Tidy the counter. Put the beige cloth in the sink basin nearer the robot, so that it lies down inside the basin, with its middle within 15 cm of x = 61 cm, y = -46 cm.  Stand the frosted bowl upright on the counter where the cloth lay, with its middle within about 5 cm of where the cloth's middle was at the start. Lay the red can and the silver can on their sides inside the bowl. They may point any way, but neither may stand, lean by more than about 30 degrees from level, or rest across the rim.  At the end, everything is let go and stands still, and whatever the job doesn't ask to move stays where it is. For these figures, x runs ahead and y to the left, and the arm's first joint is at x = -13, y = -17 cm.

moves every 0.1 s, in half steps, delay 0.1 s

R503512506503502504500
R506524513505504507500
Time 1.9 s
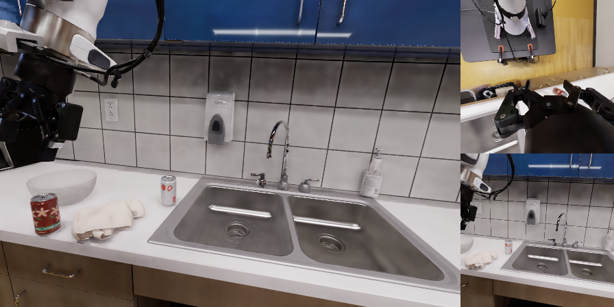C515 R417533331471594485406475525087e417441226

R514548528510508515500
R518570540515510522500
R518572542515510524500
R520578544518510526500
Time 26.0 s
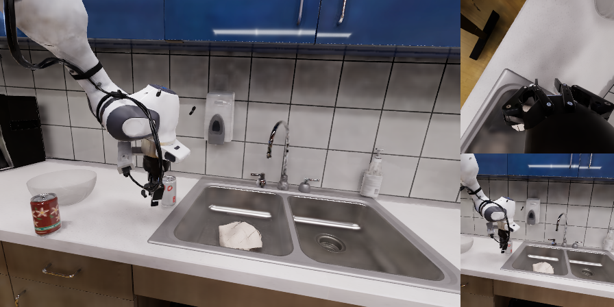C515 R443583400483596521455473585048e416452300

R438474492501508492500
R434474493501508492500
R425472494501510492500
R441476496503508492500
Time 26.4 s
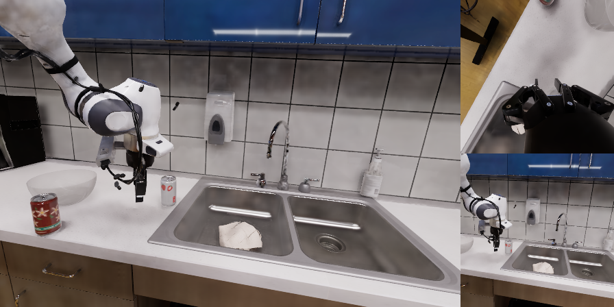C515 R432581399484597520458475587048e412450296

R437474497503508492500
R435474495503508492500
R425472496503510492500
R439476496503508494500
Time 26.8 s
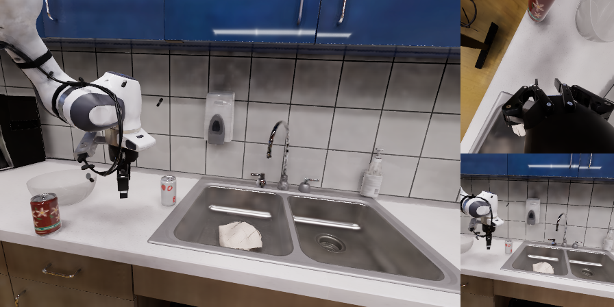C515 R421578399487597519461477589048e409448293

R435476497503508494500
R433476497503508494500
R423474498503510494500
R437478501505506495500
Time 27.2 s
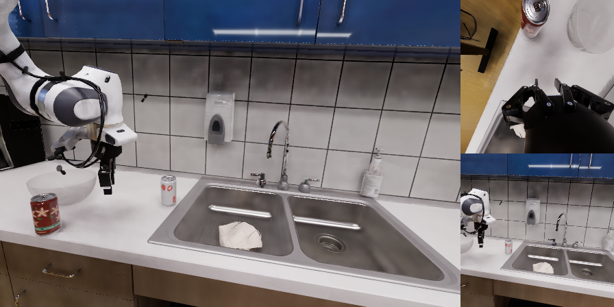C515 R409576399488598518465479591048e407447291

R434478501505508495500
R432478501505508495500
R421476501503510495500
R436478503503508495500
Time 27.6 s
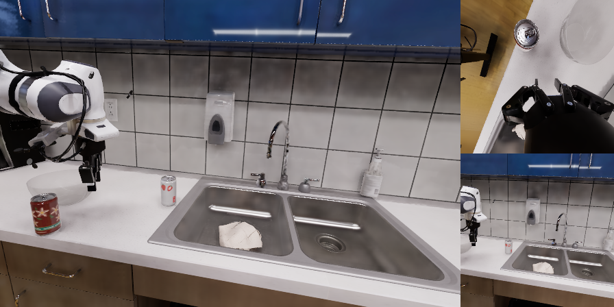C515 R398574398490598518468480593048e404446289

R432478505503508495500
R428480508503508495500
R417478509503510495500
R433482509501508496500
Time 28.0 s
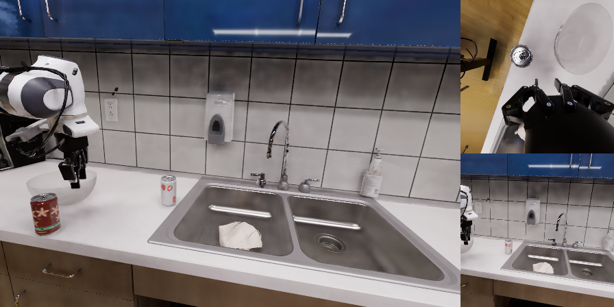C515 R387572398491598518473480594048e402446287

R429486510501508496500
R427492510499510494500
R419496513499512494500
R433498515499510494500
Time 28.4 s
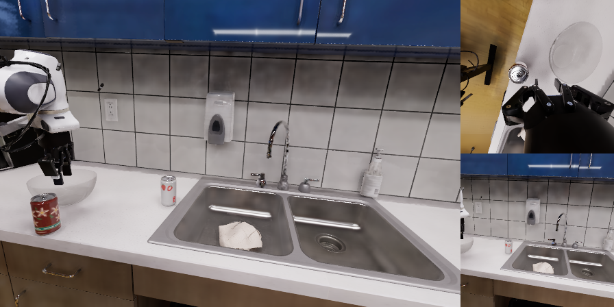C515 R376570397492598518478481596048e399446286

R436506519499508492500
R446512520499508492500
R448514521499508492500
R452514521499508494500
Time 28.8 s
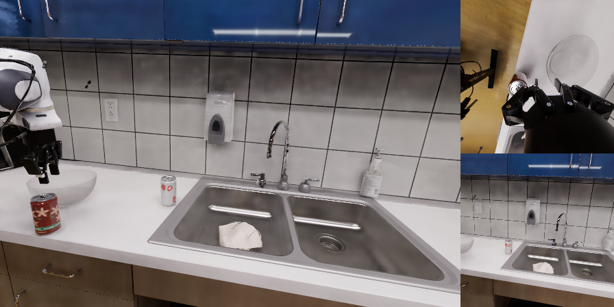C515 R366570397494598517482482597048e395448287

R458512520501506494500
R464510519501506494500
R470508516501504494500
R472508516501504494500
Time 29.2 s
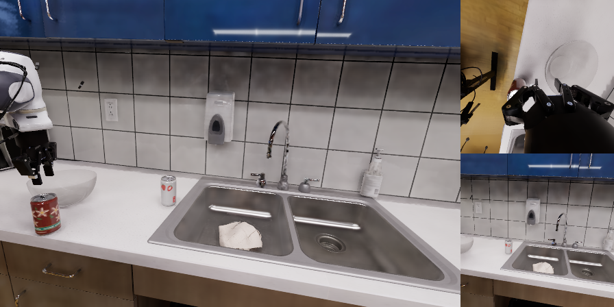C515 R361572398495599516486483598048e391450288

R474508516
R474510516501502496500
R476510513
R480508513
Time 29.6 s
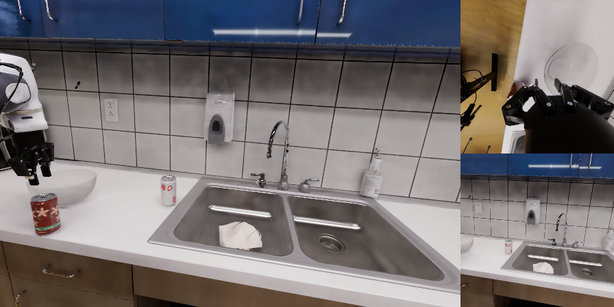C515 R359573398496599516488484598048e390451289

R484506512
R487504510
R487502510
R489502510
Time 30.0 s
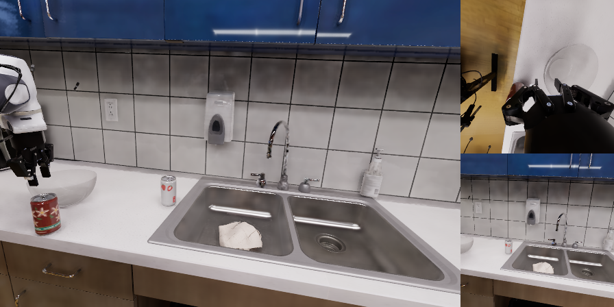C515 R358573399497599516488484598048e389452290

R489502510
R491502507
R495502505
R497502505
hold
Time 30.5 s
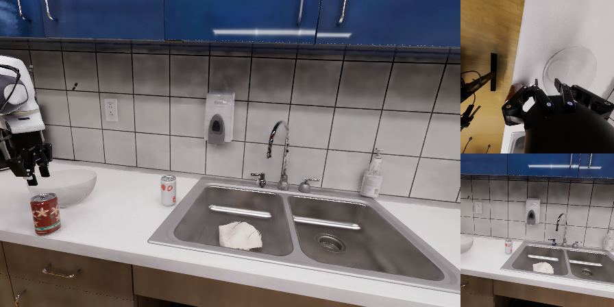C515 R356574400497599517488483598048e388452290

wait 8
R504508499
R506516499
R508540501
R509562505
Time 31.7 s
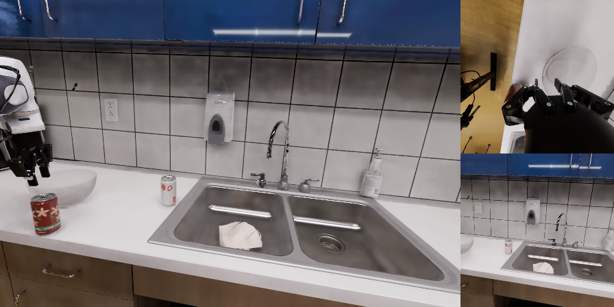C515 R356574400498599516488484598048e387453291

R505574507
R500576514
R496558515
R494540517505500505500
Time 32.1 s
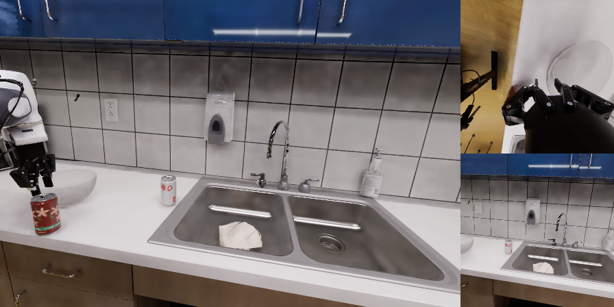C515 R358583399500599514488486598048e385456294

R492526517505498505500
R490514517505498505460
R490508516505498505460
R490506516505498505460
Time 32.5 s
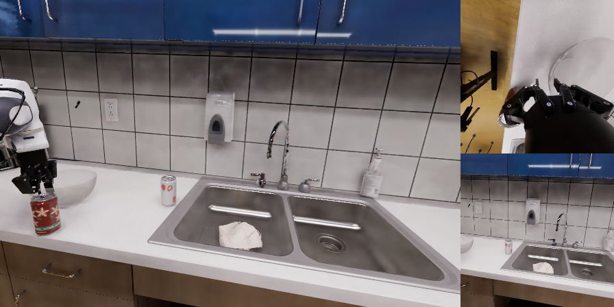C515 R358587400501599514489486598039e384458296

R492504513505498507466
R491506511505498505475
R493506511503498506485
R495506509503496506495
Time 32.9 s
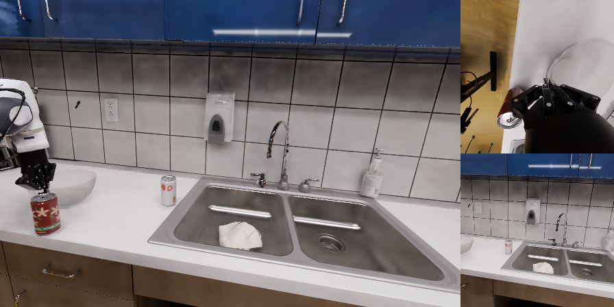C515 R358587401500599515489485598004e384458296

R497506506
R499506504
R500506502
R500506500
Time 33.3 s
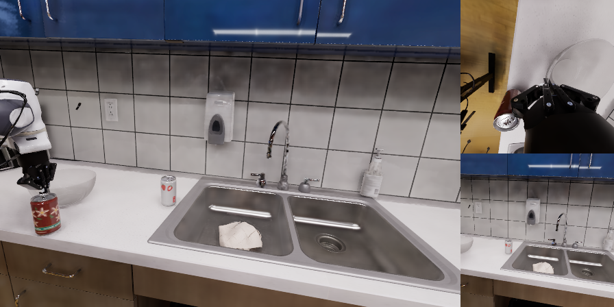C515 R357587402497599516488483598003e384458297

R502504498
R502504498
R502504498
R502498498
R502490498
R502476498
R502462498
R502456498
R502448498
R503452495
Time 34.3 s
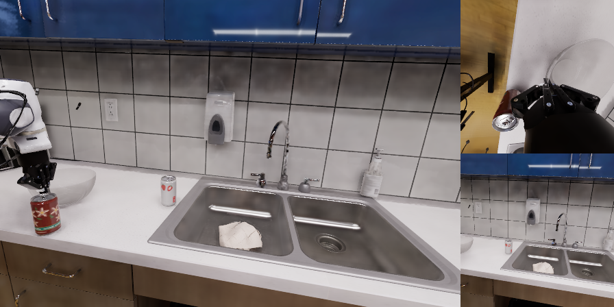C515 R357586402497599517488483598003e384458297

R505454491
R505460489
R504462487
R504462487
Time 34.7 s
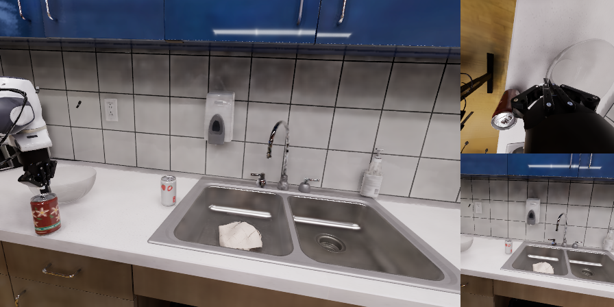C515 R357585403497598518488482598003e384458296

R504462487
R505466489
R503474490
R503488492
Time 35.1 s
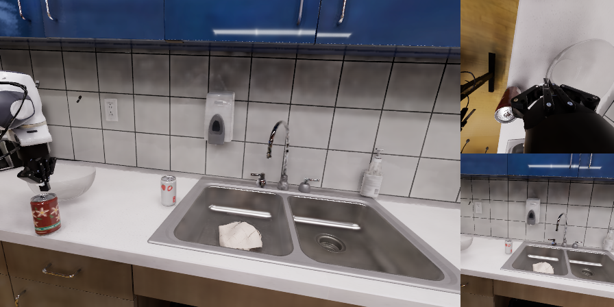C515 R357581403497599516487483598003e385457295

R503500492
R503508494
R501510496
R500506502
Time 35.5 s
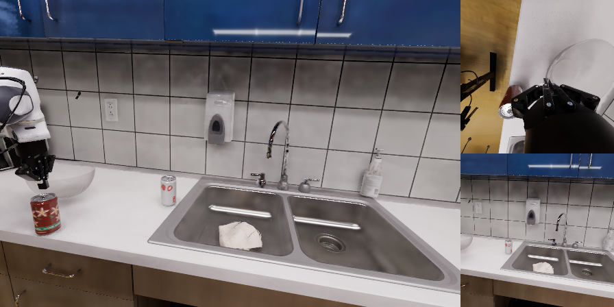C515 R357580401498599516487484598003e386455294

R501502506
R499502508
R499502506
R499502506
R499502506
R499502506
R499502506
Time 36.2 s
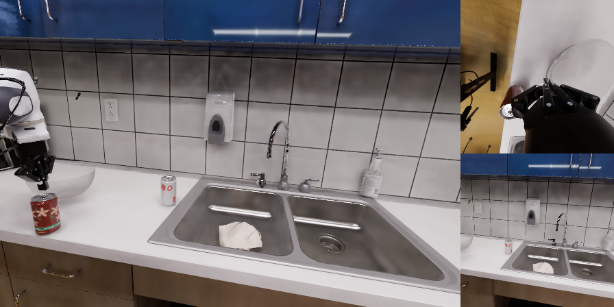C515 R357580401498599516488484598003e386455294

R499502504
R500504502
R500504502
hold
hold
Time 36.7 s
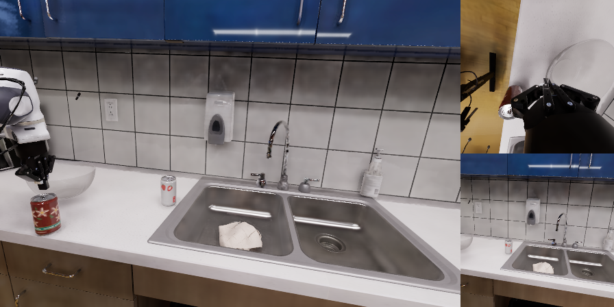C515 R357580402498599516488484598003e386455294

hold
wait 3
R510496497
R521494493
R550490485
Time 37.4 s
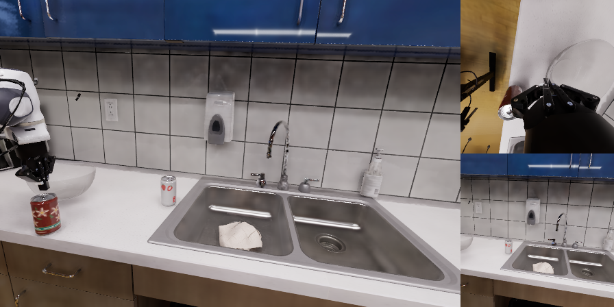C515 R358581402498599516488484598003e386456294

R578486477
R579482473
R586480468
R588478464
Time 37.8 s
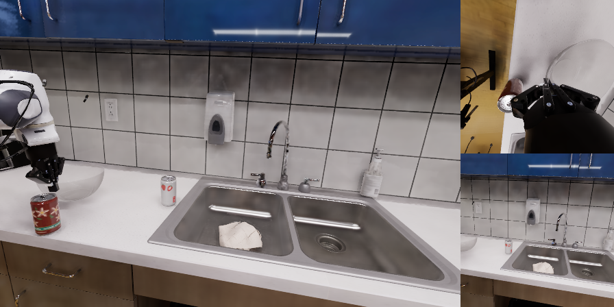C515 R367581401499599517490483598003e388454294

R592480461
R595482459500494502497
R597484454500494502497
R592486453498494502497
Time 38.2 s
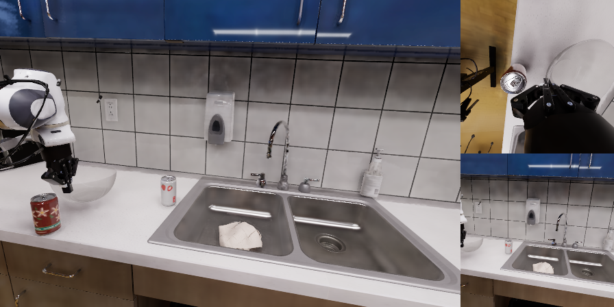C515 R380580399499599517491483598003e394451292

R592490447498494502497
R589492443500494502497
R585492442500492502497
R582494432501492504497
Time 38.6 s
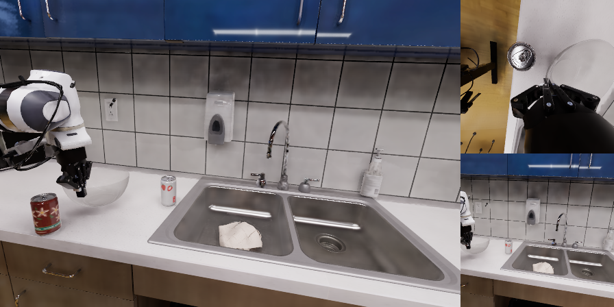C515 R394581394500599516491484598003e399448289

R577494427501492504497
R574496423501494504497
R567498416501494504497
R562500411501494504497
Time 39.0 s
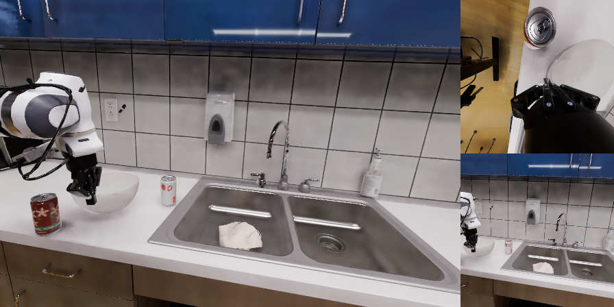C515 R406583386500599516491484598003e405445286

R554500412501492504497
R537496432501492504497
R528496438501494504497
R523496444503494504497
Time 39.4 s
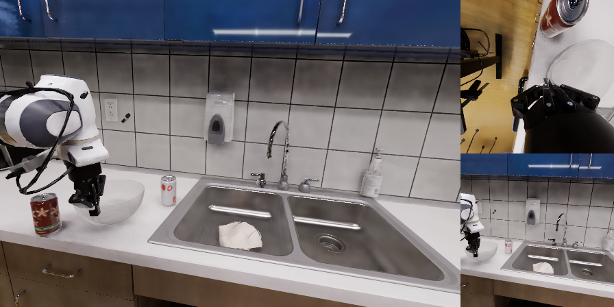C515 R414585376500599516490485598003e410443282

R521498449503494504497
R521500451501494504497
R518498457501494504497
R515496466501494504497
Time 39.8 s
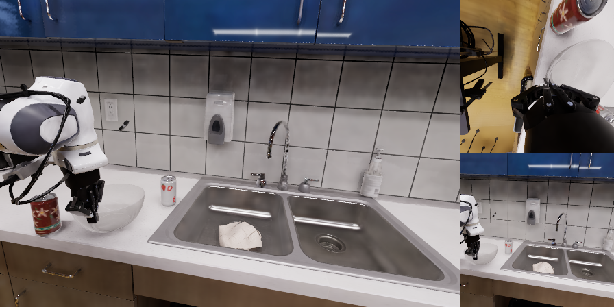C515 R417586370500599516490484598003e412442279

R514494470503494504497
R514498470
R514500470
R514502468
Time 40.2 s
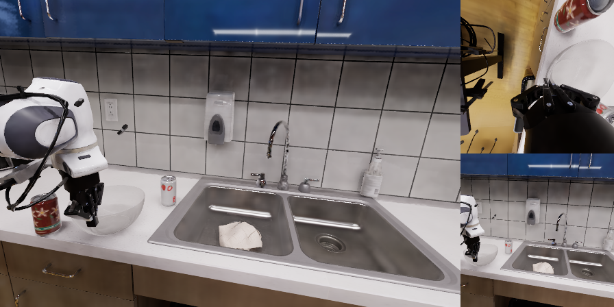C515 R418587367499599517490483598003e414441278

R512502470
R511502474498496502540
R509502477496496503540
R509500479496496503540
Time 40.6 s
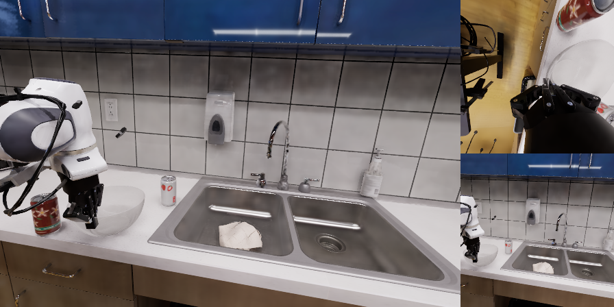C515 R418587366499598517489483598010e414441277

R508498485498496502533
R508496487498496502523
R507494489498498502514
R503494492
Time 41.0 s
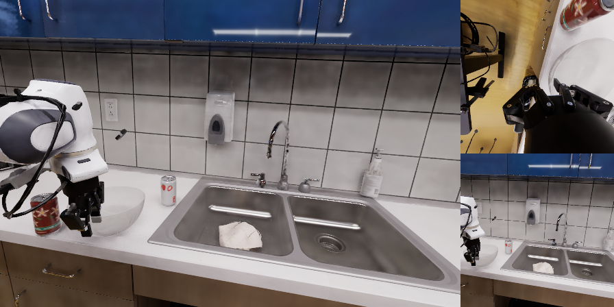C515 R419588364499599517489483598046e415441277

R499494494
R497496494
R497500496
hold
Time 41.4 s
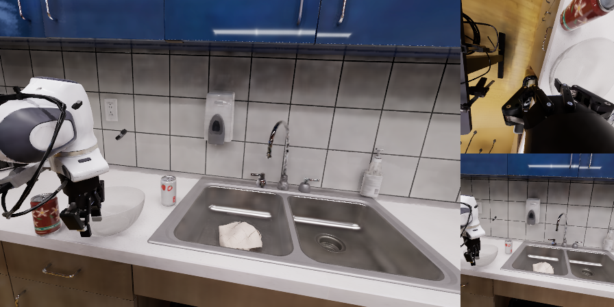C515 R420587363498599517489483598048e416440275

hold
hold
hold
hold
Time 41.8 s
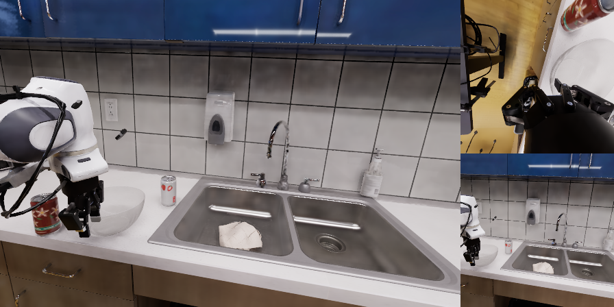C515 R419587363498599516488484598048e416440275

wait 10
R498490500501498494500
R496476501503498490500
R482446500505498477500
R464418499506498471500
R437396501511498462500e538482408
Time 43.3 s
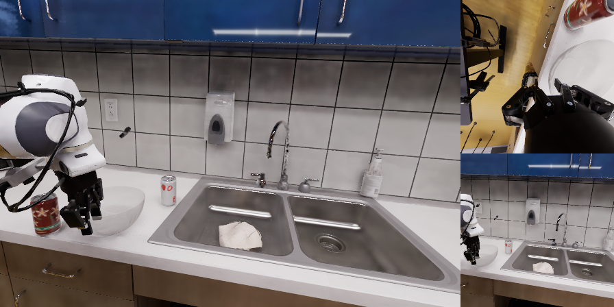C515 R420585364506599516483485597048e417440273

R418384503514498458500
R404396505517498459500
R400416506515498462500
R410442504512498468500
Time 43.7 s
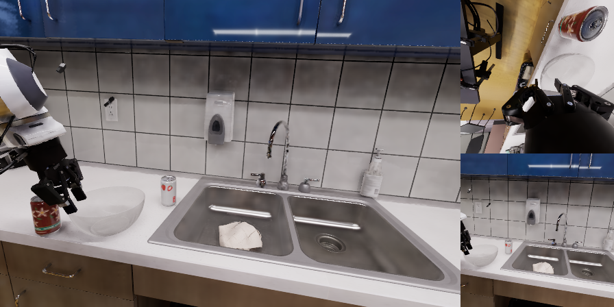C515 R410571365527594521476486596048e419438264

R406464507510496468539
R402476507509496466539
R404486509508496469536
R395502512508494467526
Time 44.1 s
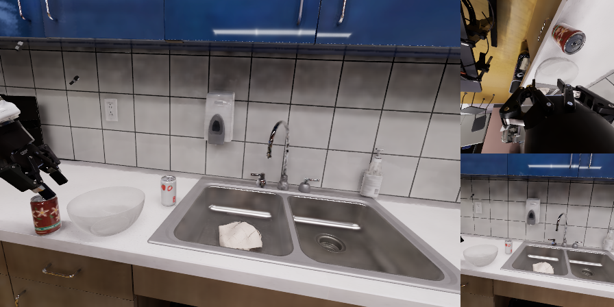C515 R399563366543586526471486595065e415438264

R391512515507494465517
R397520516506494469508
R395534516508494467500
R396544518507494465500
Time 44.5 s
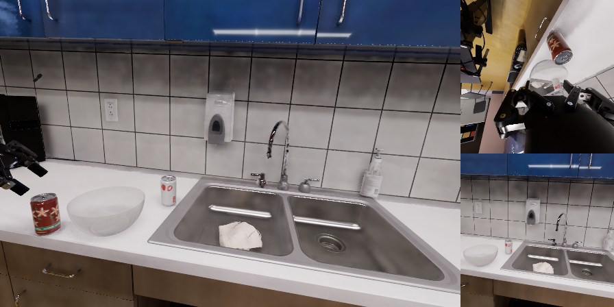C515 R387562367557576530465489593087e405440271

R407546515508494467500
R411562514507494465500
R419570513506494467500
R427572512506494469500
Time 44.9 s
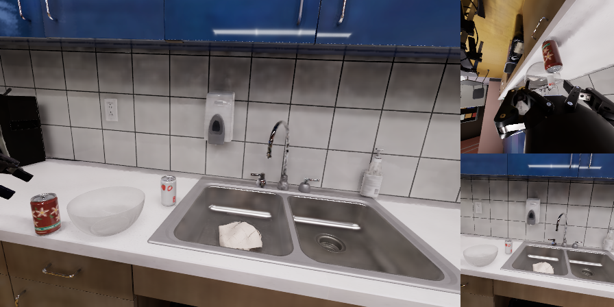C515 R376567370569564535461493592087e392446280

R439572510506494471500
R449564509505494475500
R458556504503494481500
R464546501504496485500
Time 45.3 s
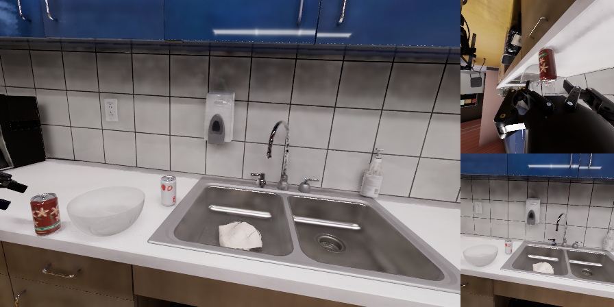C515 R371575372577551538458497591087e380455288

R467538498503496490500
R469532494503496490500
R473526492501496494500
R472526490501496494500
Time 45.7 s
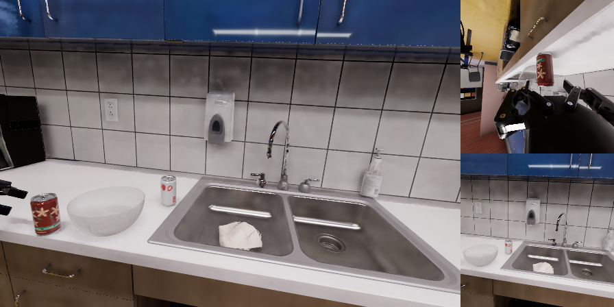C515 R369579374580545539457499590087e374461291

R475528491503496494500
R475528491503496492500
R476526489501496494500
R478522487
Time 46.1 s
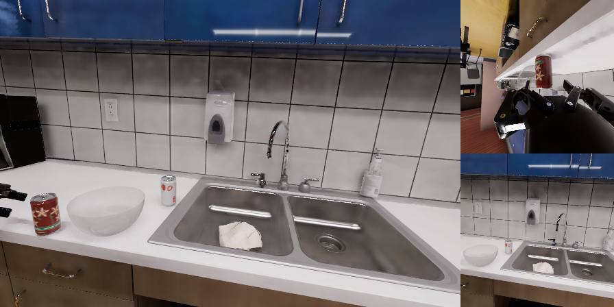C515 R368581374582541540456500590087e371464292

R480518487
R482512486
R482512486
R482512486
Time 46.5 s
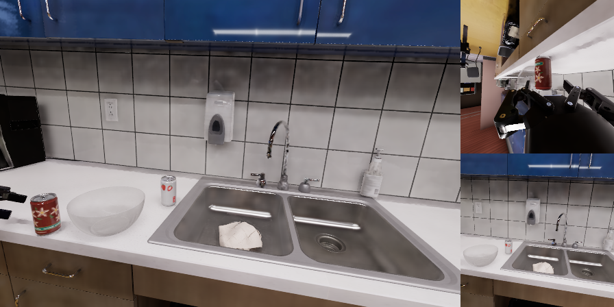C515 R367582375582540540455501590087e370465293

R484512486
R488510489
R495508493
R501504496
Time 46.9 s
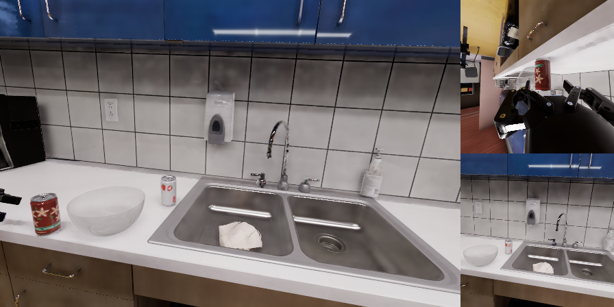C515 R365583373582540542454501589087e369466292

R504502499
hold
hold
hold
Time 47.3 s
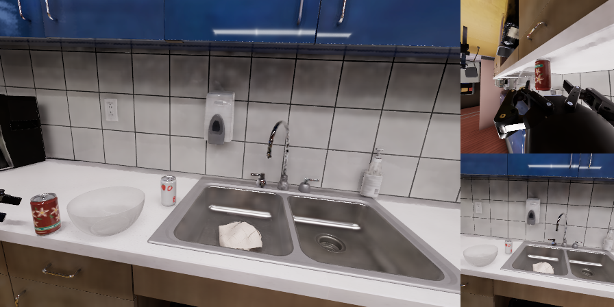C515 R365583373582540542454500589087e368466292

R499502496
R499502496
R500502498
R500502498
hold
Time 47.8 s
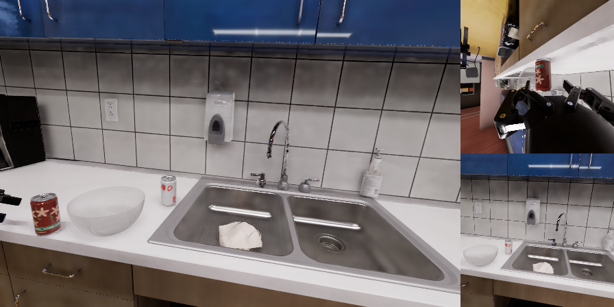C515 R365583373582540542454501589087e369466292

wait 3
R506500503
R513504506
R530510514
R545518520
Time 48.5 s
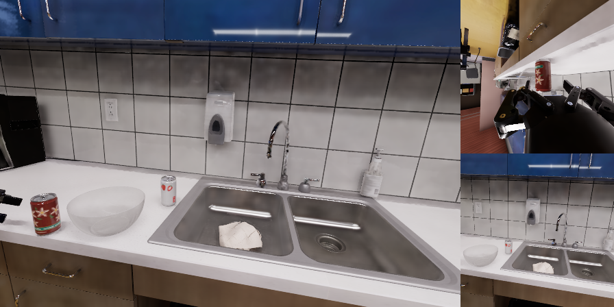C515 R366584373582541541455500589087e369466292

R562526528
R569530533
R563528536
R555528533504494497500
